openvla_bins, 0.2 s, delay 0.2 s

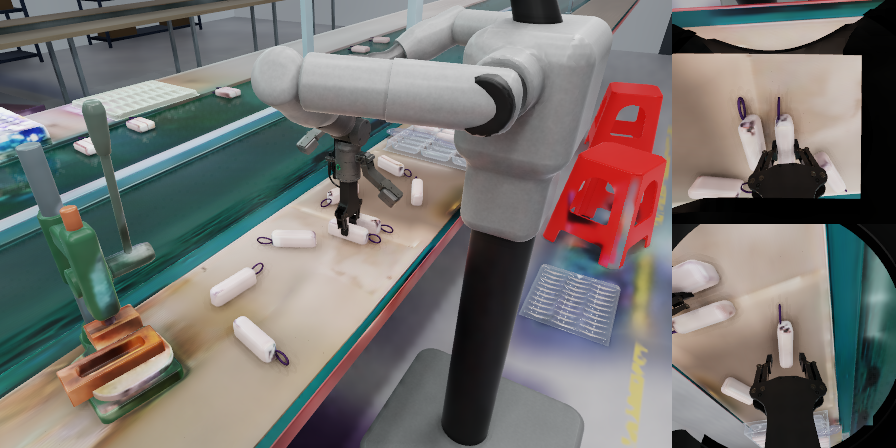R 19 -129 1307, 2 85 52, -67 -38 64, 51. L 32 10 1153, 2 85 52, -55 45 -71, 28. Camera 640, -2 -85 -52

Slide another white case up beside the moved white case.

128 128 128 128 128 128 182 128 128 129 128 128 128 140
